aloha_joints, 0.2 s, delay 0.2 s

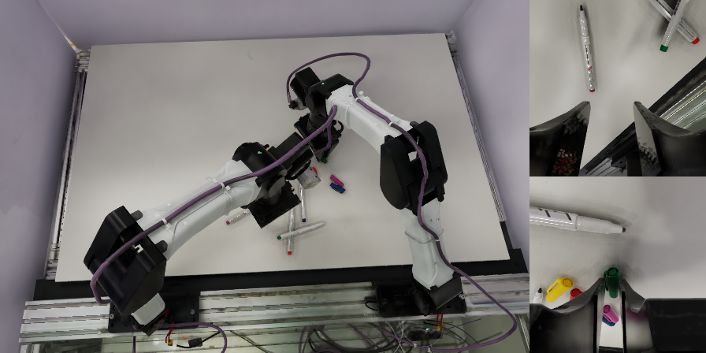R joints 27 137 111 -64 0 -1, 379 -116 13, 1 0 -100, 47 -88 1, 14. L joints -50 103 81 -62 1 10, 205 60 104, 6 -10 -99, -87 -49 0, 48. Camera -9 60 884, 36 -2 -93, -5 -100 1
[-0.879, 1.792, 1.412, -1.082, 0.012, 0.180, 0.56, 0.466, 2.383, 1.929, -1.113, 0.007, -0.024, 0.16]

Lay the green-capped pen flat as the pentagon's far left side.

[-0.879, 1.792, 1.412, -1.082, 0.012, 0.180, 0.57, 0.463, 2.373, 1.963, -1.163, 0.002, -0.028, 0.00]
